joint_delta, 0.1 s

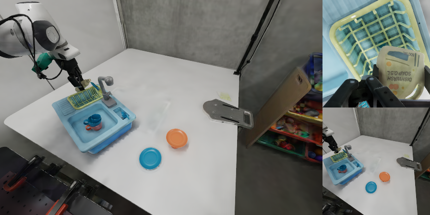R joints 14 32 9 -117 -16 150 83, 565 236 166, 8 -3 -100, 72 69 4, 60. Camera 218 -366 568, 65 27 -71, 40 -92 2

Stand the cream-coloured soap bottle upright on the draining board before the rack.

R722448335409229528770459
